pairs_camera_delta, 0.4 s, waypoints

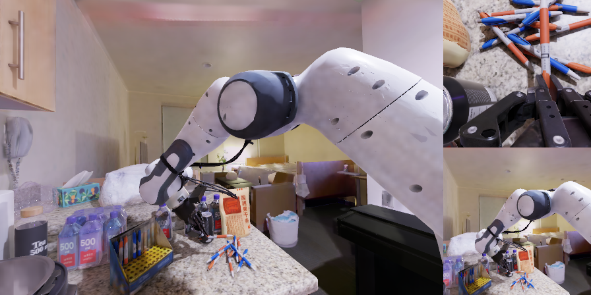R -65 347 645, 56 82 6, -13 16 -98, 9. Camera 417, -2 -100 1

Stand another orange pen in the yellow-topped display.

position x=+27 y=-123 z=-74 rotation rx=-2.3 ry=-3.1 rz=+20.3 grip=-9
